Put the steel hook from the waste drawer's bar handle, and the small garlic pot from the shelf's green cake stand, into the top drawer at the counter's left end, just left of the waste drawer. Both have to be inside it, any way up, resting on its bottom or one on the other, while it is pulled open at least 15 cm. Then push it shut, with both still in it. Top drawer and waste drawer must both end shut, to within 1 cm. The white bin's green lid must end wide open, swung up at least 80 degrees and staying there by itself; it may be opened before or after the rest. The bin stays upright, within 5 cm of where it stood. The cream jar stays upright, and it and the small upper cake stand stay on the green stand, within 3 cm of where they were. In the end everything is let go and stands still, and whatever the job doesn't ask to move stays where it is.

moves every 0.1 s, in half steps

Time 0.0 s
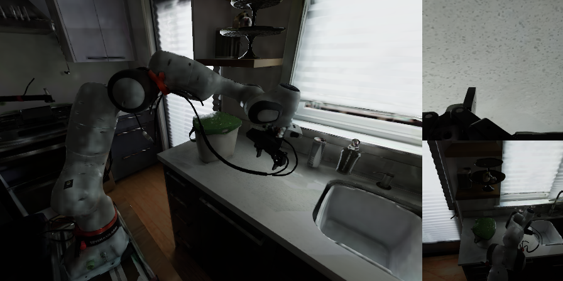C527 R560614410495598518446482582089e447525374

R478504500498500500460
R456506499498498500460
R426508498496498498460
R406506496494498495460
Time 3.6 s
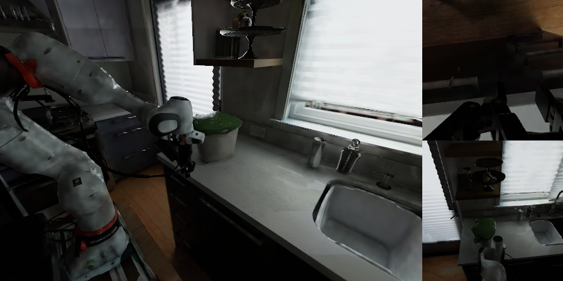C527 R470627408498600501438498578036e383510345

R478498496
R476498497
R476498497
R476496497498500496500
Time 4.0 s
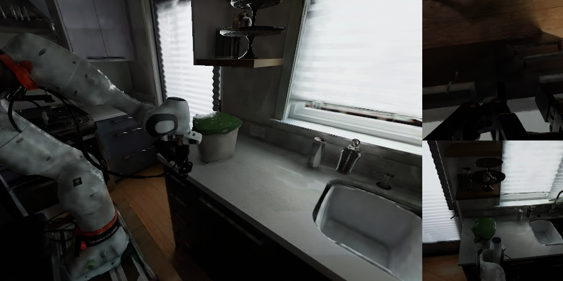C527 R467627408498600501438498578036e382510343

R480496498
R486494498
R490494499
R494494499
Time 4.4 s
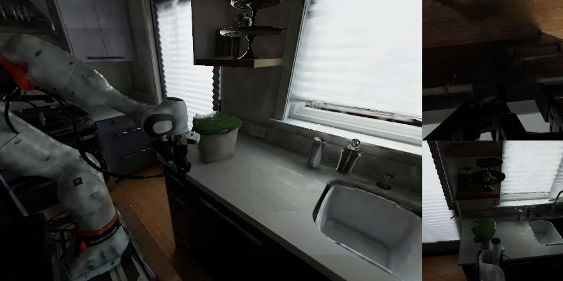C527 R466627408499600501437499578036e380511342

R494494499
R494494499
R494496497
R496496498
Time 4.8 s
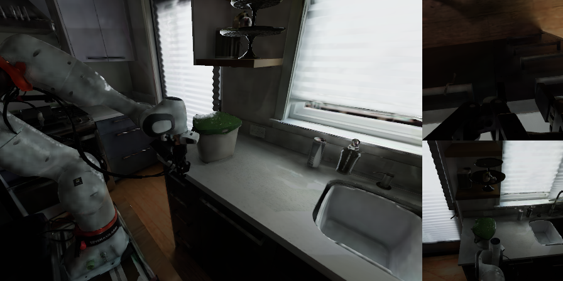C527 R465627408499600501438499578036e379511342

R498498496
hold
hold
hold
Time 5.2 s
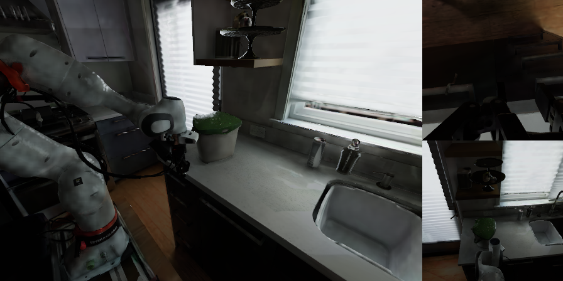C527 R465627408500600501438500578036e379511341

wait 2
R496504502496498502500e506498503
R485514504490492503500e519494506
R469528509477486504500e539488514
R452546515466476502500e563482527
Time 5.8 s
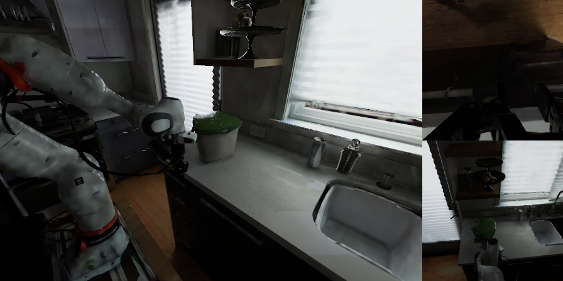C527 R462628408500600494434504575036e381511341

R442562518452466501500e586476545
R435570521442458496500e603474569
R439572524435450487500e610476596
R448570531432444477500e609482622
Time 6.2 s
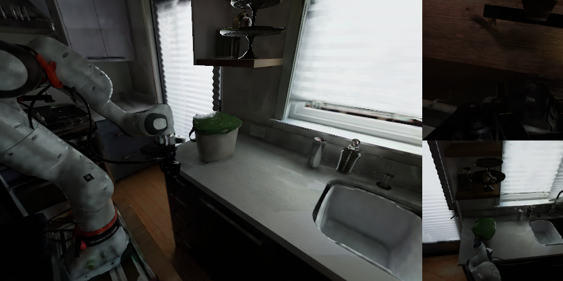C527 R452637408510594468421527555036e391508346

R457564542431438464500e599490649
R466558557437430453500e580502670
R470552577446424444500e552514685
R467548597456420439500e524526690
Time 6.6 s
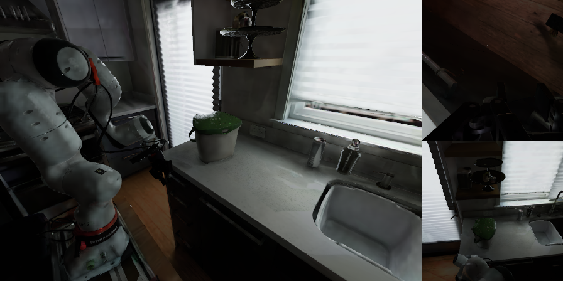C527 R446643414549574453420559511036e400508363

R460546614468418438500e496538687
R446546627480418442500e475548674
R433544632492422447500e455554658
R426542625499428454500e439556636
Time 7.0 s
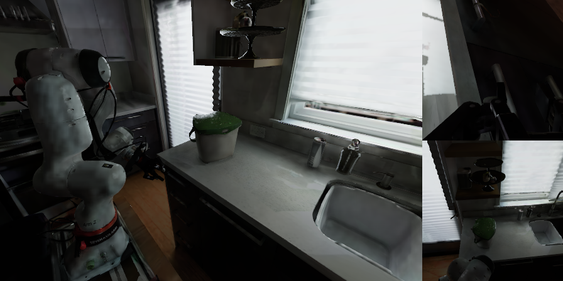C527 R438647432584550479446581476036e397512383

R428540607502438462500e436554612
R439536584503450472500e442548588
R460532556500468480500e457538566
R483524530497484490500e473528545
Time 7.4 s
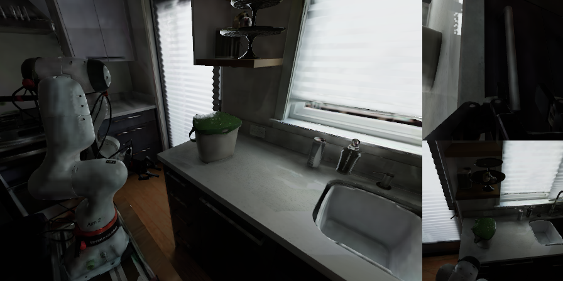C527 R428650444593538505466588468036e390517394

R498518514497496494500
R505514507
R508512503
R506514499
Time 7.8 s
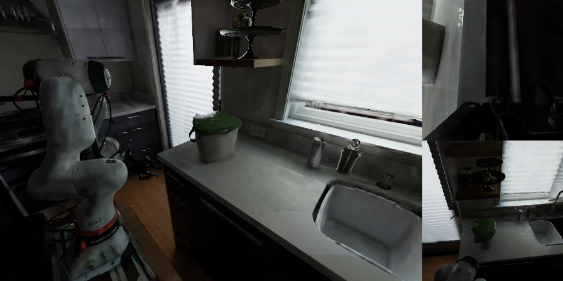C527 R427651446593536506467589468036e388518396

R504514496494502499500
R502514496494500499500
R500510498
R500506500
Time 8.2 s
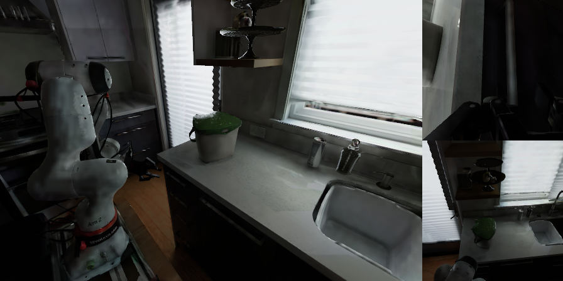C527 R428652445593536505468589467036e388519397

hold
hold
hold
hold
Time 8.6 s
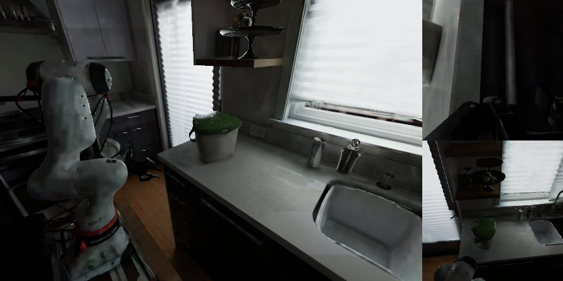C527 R428653446593536505468588466036e388520398

hold
hold
R522506502
R544514505500502500500
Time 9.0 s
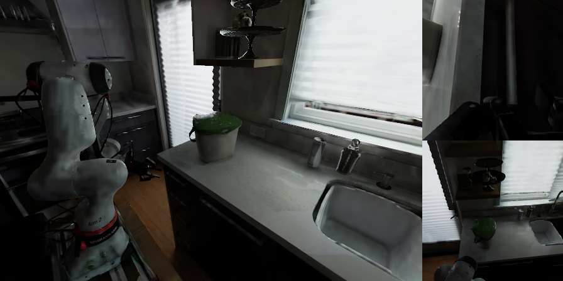C527 R429652446593535505469589466036e388520398

R560520506
R562530505
R556534504500504504500
R544532501501504506500
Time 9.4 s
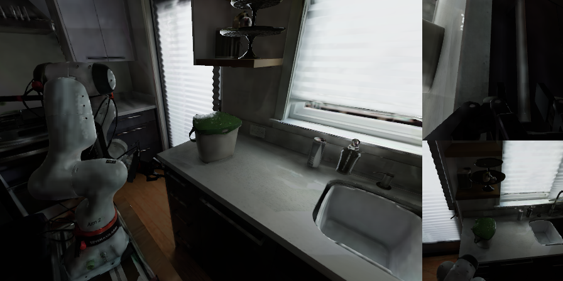C527 R438654447594534504469589465036e390521400

R534530502501502506500
R526526503
R520524502
R518524502
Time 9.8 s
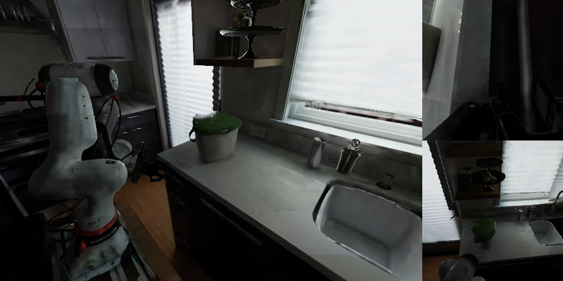C527 R442655447594535504469588465036e392521401

R518524502
R518524502
R518524500504502504500
R512524499504502504500
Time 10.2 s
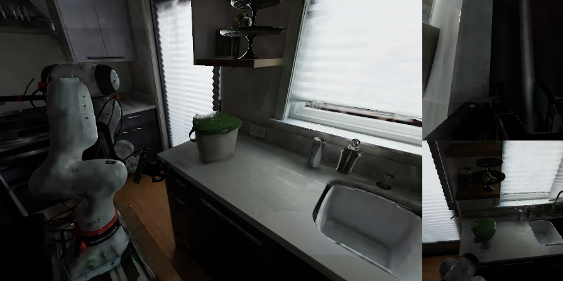C527 R445656448594535503469588464036e392522402

R508522501506502505500
R502520500506502505500
R500518500506502505500
R500518500506502505500
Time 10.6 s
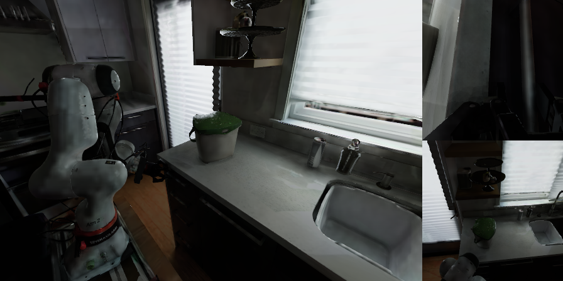C527 R445657448594535503469588464036e393522403

R500518500506502505500
R502514500
R502510498
R500506500
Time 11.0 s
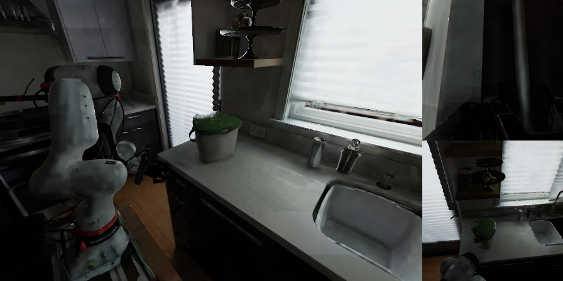C527 R446658448593536503467588466036e393523403

hold
hold
R496498502
hold
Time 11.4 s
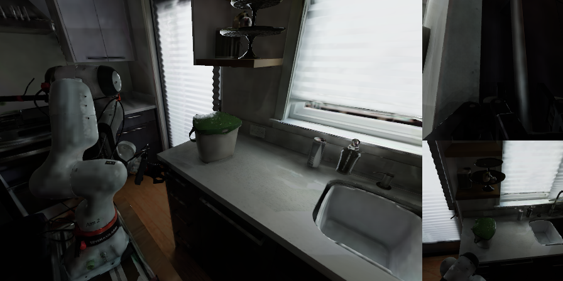C527 R445659448593536503467588467036e393523404

hold
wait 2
R502498498
hold
R500496498500500498465
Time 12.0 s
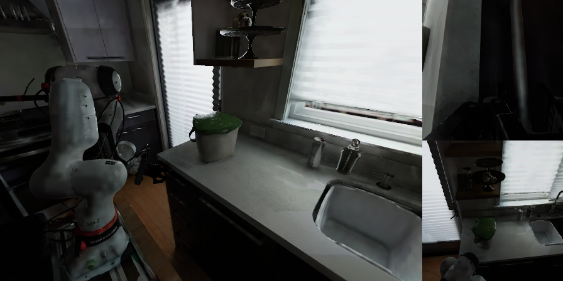C527 R445659448593537503467588467035e393523404

R500496498500500498465
R500496498500500498467
R500496498500500498477
R500496498500500498486
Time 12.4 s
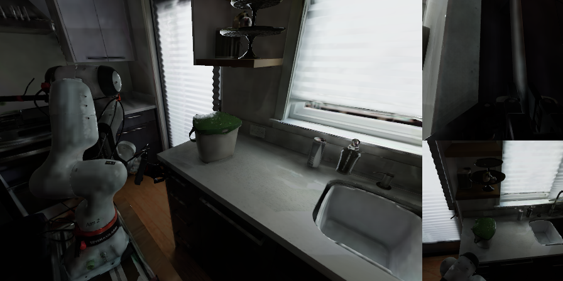C527 R445659448593537503467588467015e393523404

R500496498500500498486
R500496498500500498486
R500496498
R500496498
R500496498
R500496498
R500496498
R500496498
R486496484
R473496469
R453496449
R435496431
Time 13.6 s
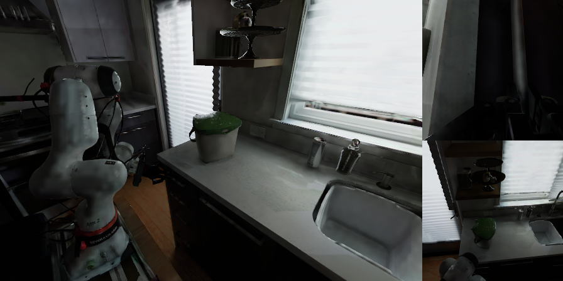C527 R443659445594535504469589467015e392523404

R431496428
R426498422
R422498419
R430498426499502506490
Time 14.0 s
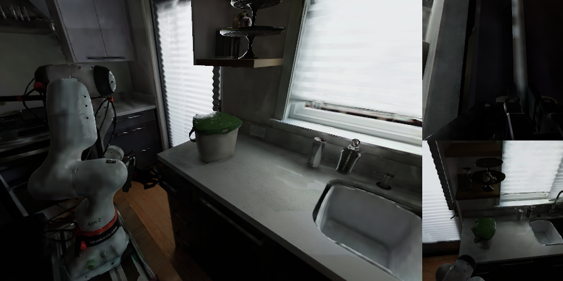C527 R434659436594533504470589467015e388522402

R426498426499502506490
R429498428499502506490
R433498434499502506490
R449498450499502506490
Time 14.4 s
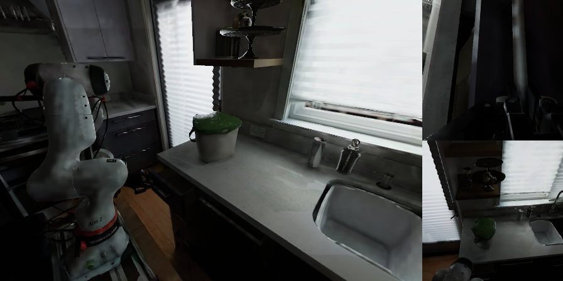C527 R425659427594533504470589467015e384521399

R454498457499502508490
R462498464499502508490
R463498466499502506490
R465498468499502506490
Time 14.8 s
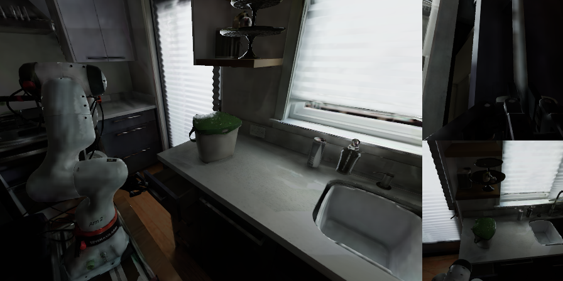C527 R421659422594533505470589467015e382521398

R467498470497502506490
R471498475499502506490
R472498477499502506490
R474498477499502506490
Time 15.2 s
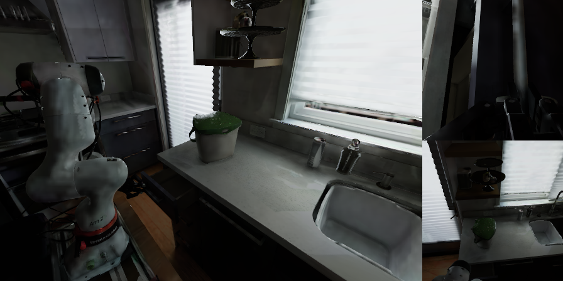C527 R418659420594533505470589467015e381521397

R472498477497504506490
R474498479497504506490
R478498484497504506490
R481498486499502506490
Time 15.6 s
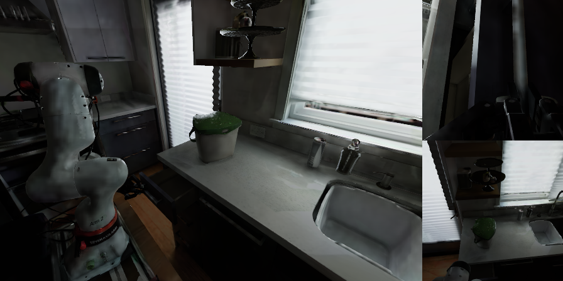C527 R417659418594533505470589466015e380521397

R485498490499502506490
R485498490499502506490
R487498491499502506490
R488498495499502506490
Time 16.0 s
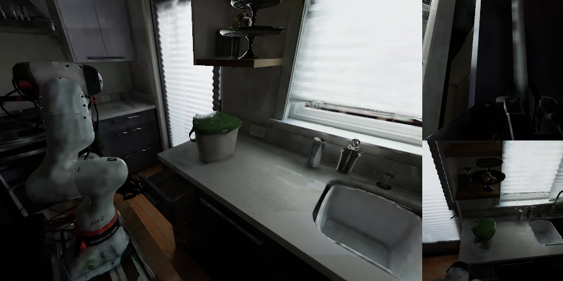C527 R416659417594534504469589467015e380520396

R494498499
R498498502
R499498506
R501498506
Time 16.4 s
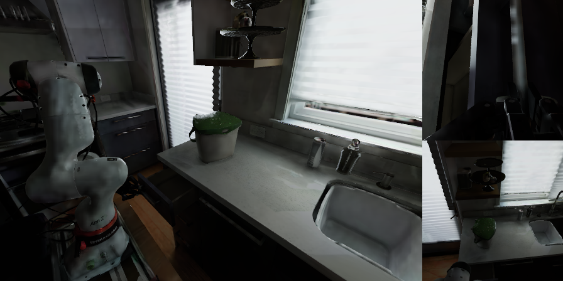C527 R415659416593536504467588467015e380519395

R501498506
R501498508
R501498508
R501498508
R501498508
R501498508
R501498508500500500535
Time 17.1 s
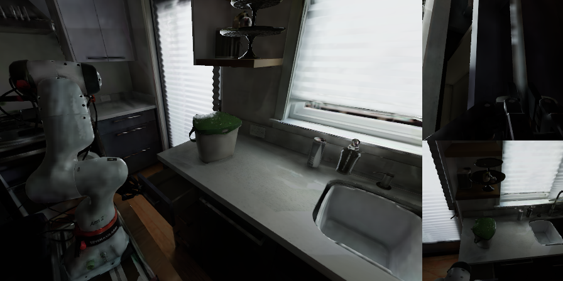C527 R415659416593536503467588466015e380519394

R501498508500500500535
R501498508500500498534
R501498506500500498531
R507506495500500498522
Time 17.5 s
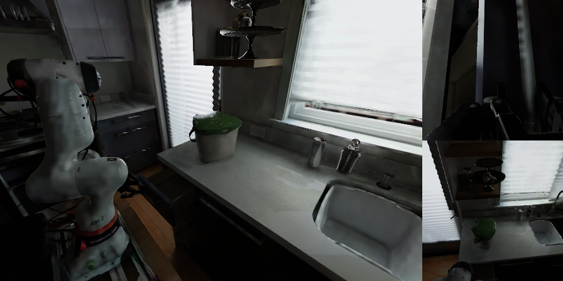C527 R414657418593537504467588467039e381518393

R507512487498500498514
R509512487498500498505
R507512489
R507512491
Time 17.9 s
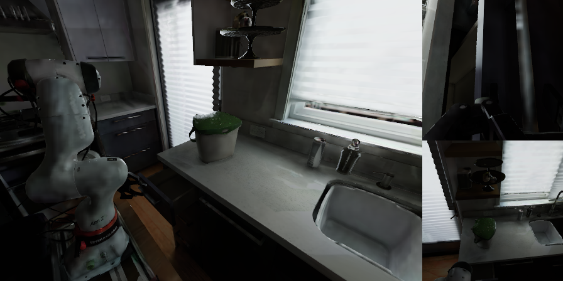C527 R415657417593536503467588466049e381519393

R503510494
R500508498
R500506500
R498504502
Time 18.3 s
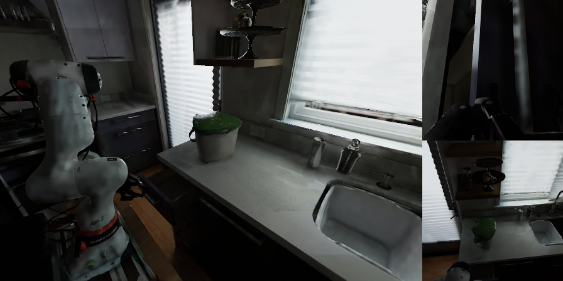C527 R415658417593535503468588465049e380519395

R498502504
R475490503
R452480501
R447448506505506509500
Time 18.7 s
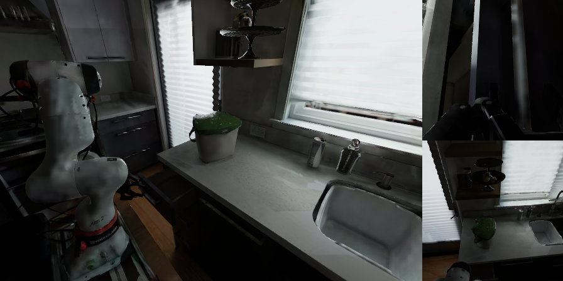C527 R413658417593536504467588467049e381519393

R449414509508510515500
R472386517514516524500
R493368523517520530500
R518376522520522536500
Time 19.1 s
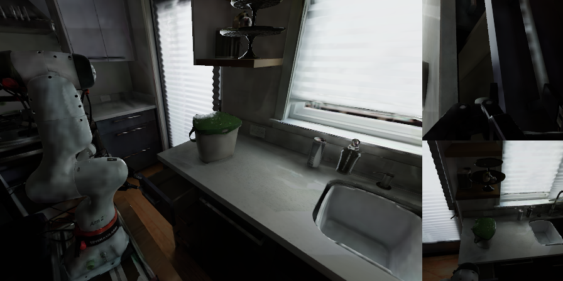C527 R408647422590543500458588476049e386512380

R535392516520524542500
R543416513521524547500
R541434512523524549500
R535446512521522547500
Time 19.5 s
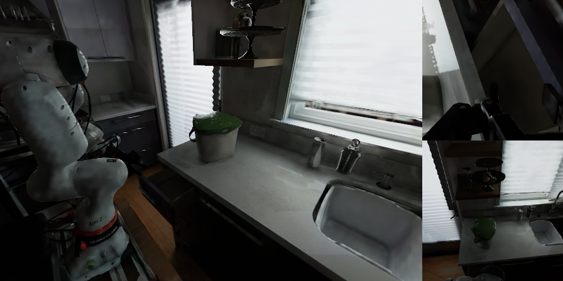C527 R416633427581558495442581493049e397507357

R529452511521520547500
R519460508518516540500
R513468507514512536500
R504478502511506529500
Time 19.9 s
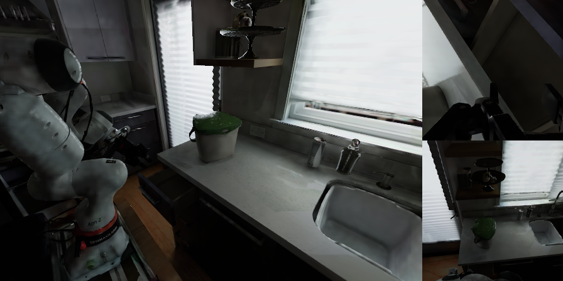C527 R421627430571570494430571507049e403508343

R498488500507504525500
R490496495504500519500
R487502495500498514500
R485506492501498512500
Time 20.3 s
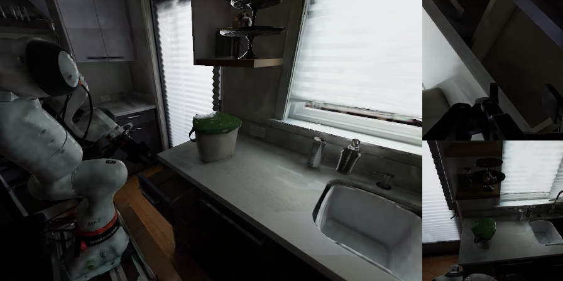C527 R422625431568573494428568511049e404509338

R485506494499498512500
R485506494499498512500
R485506494499498512500
R488502495499498510500
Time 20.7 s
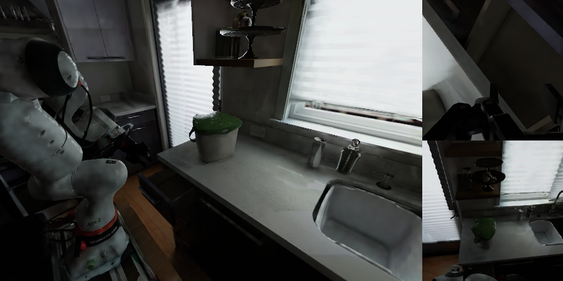C527 R421626431566575494425566510049e404509338

R494500495499498506500
hold
hold
hold
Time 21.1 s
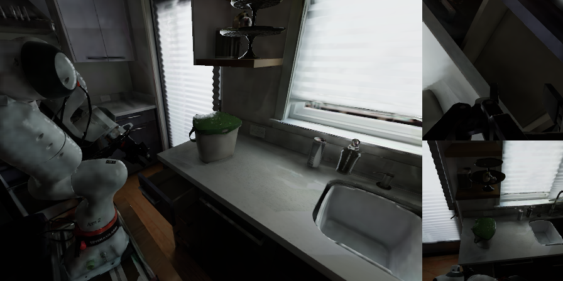C527 R420625430564577495424564510049e405510336

hold
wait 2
R500504500e498498504
R502508496496502504500e495498506
R503516490493504509500e491498505
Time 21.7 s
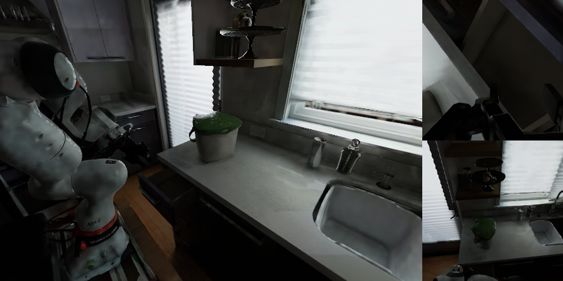C527 R421626429563577494423563510049e404510335

R506524485488506517500e485498506
R508532479485506523500e481498508
R511540475483508528500e477496510
R511544471482510534500e472496513
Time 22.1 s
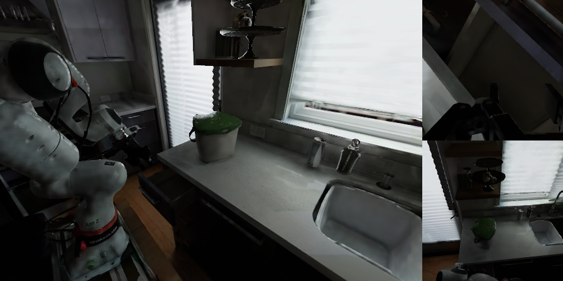C527 R422630426552584486416554509049e402510335

R511546473484510538500e468496517
R511548475485512543500e465494522
R514548481491512545500e465494528
R517546488497514546500e464494532
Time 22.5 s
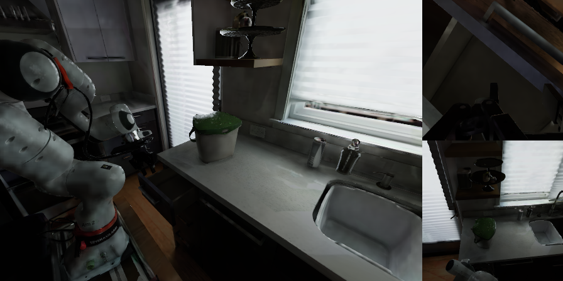C527 R423637422530593479406533512049e398510336

R525542493503514547500e464494536
R534538498509514543500e465494541
R546534503518516540500e467494543
R560530504524516535500e471494545
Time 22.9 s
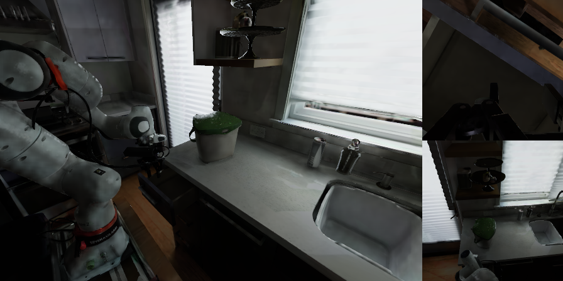C527 R429641422505599485403508522049e392509339

R574528502529518529500e475494548
R589524498532520522500e479494550
R602520489533522514500e484494553
R613518476531524507500e490494553
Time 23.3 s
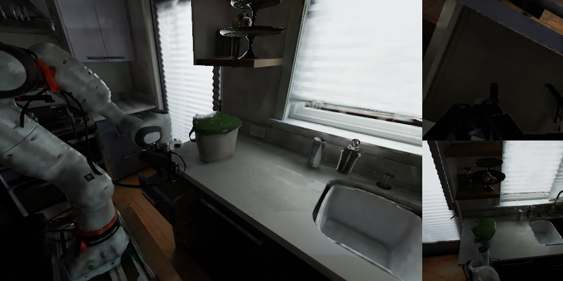C527 R444643422492600505406491533049e388509344

R621514463530524499500e494494552
R624514447529524493500e499496550
R622514433523524488500e503496547
R615514420520526484500e505496545
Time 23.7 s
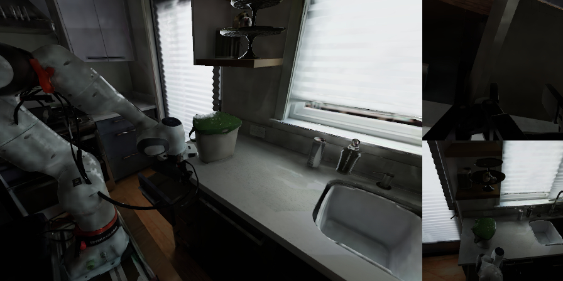C527 R464643413499597523411488545049e386508350

R604512411514526483500e510496541
R593512405510524481500e512496538
R579512404504522482500e512496534
R564514408502520484500e515496530
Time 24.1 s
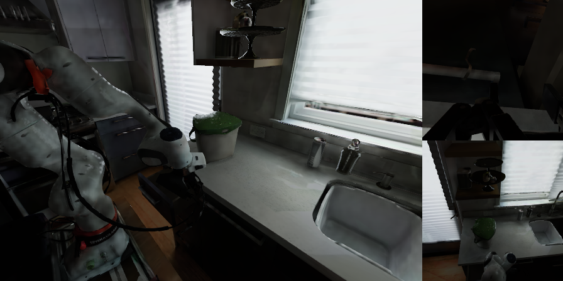C527 R480643398513595529418494557049e386508354

R549514417499516488500e517498526
R536514431497514490500e518498524
R524512448497510494500e516498520
R513512469496506496500e516498516
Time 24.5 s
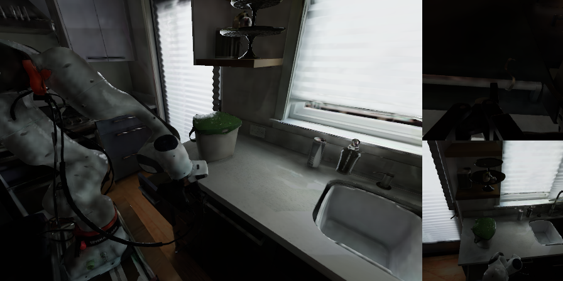C527 R486643385522594528423499564049e386508356

R503512490e515498512
R498512502
R495512510
R495512510
